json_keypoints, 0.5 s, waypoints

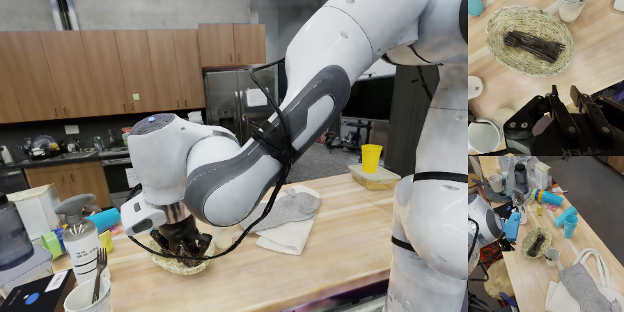R 463 -201 121, -3 -28 -96, -85 52 -12, 31. Camera 444 220 470, -26 -93 -27, -95 29 -8
{"arm": {"points": [467.0, -167.4, 235.9, 484.6, -214.2, 123.9, 441.5, -187.9, 117.7]}}

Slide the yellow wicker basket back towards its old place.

{"arm": {"points": [349.6, -225.8, 172.4, 378.7, -258.6, 58.0, 341.5, -226.4, 50.1]}}
